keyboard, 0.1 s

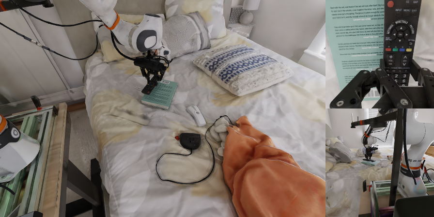R -61 513 725, -5 100 -1, -94 -5 33, 48. Camera 590, 0 71 71, 100 1 0

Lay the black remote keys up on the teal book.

> a1 f4 s1 x40
